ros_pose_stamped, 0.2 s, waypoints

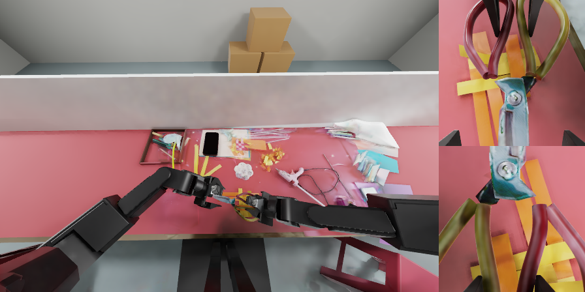R 248 -93 107, 15 58 -80, 96 -26 -2, 29. L 280 21 142, -19 -74 -64, -97 25 0, 61. Base. Camera 217 26 665, 49 0 -87, -1 -100 0
right_pose: {position: {x: 0.2485, y: -0.0935, z: 0.1068}, orientation: {x: -0.755, y: -0.574, z: -0.248, w: 0.198}}
right_gripper: {position: 0.0295}
left_pose: {position: {x: 0.2800, y: 0.0212, z: 0.1422}, orientation: {x: 0.555, y: -0.717, z: 0.260, w: 0.334}}
left_gripper: {position: 0.0612}
base: {forward: 0.0000, left: 0.0000, turn_left: 0.000}

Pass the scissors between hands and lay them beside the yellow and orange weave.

right_pose: {position: {x: 0.2507, y: -0.0927, z: 0.1086}, orientation: {x: -0.754, y: -0.574, z: -0.250, w: 0.198}}
right_gripper: {position: 0.0046}
left_pose: {position: {x: 0.2799, y: 0.0211, z: 0.1423}, orientation: {x: 0.555, y: -0.717, z: 0.260, w: 0.334}}
left_gripper: {position: 0.0614}
